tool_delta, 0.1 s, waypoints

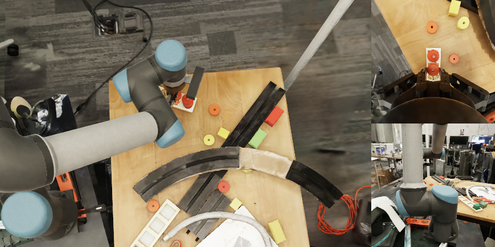R -29 1109 390, 1 100 1, -31 1 -95, 35. Camera 1181, 0 97 25, 100 0 0

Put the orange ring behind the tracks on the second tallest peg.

R500501505500500500465
